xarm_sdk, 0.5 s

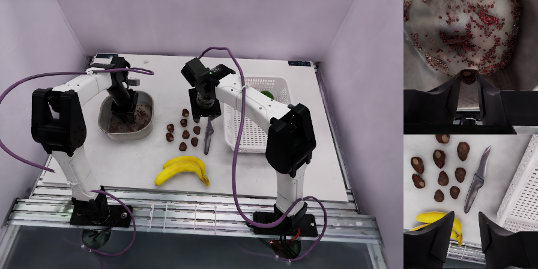R 324 -27 139, 38 11 -92, 24 -97 -2, 42. L 355 275 63, 15 0 -99, -6 -100 0, 30. Camera -164 -49 821, 52 3 -85, 5 -100 -1
right.set_servo_cartesian([324.4, -27.4, 138.7, -178.8, -23.2, 13.4])
right.set_gripper_position(427)
left.set_servo_cartesian([355.3, 274.5, 62.9, -179.8, -8.6, -3.2])
left.set_gripper_position(300)

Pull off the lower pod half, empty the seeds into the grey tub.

right.set_servo_cartesian([315.3, -35.2, 149.7, -180.3, -23.4, 14.8])
right.set_gripper_position(433)
left.set_servo_cartesian([355.0, 274.6, 61.8, -179.8, -8.4, -3.2])
left.set_gripper_position(268)
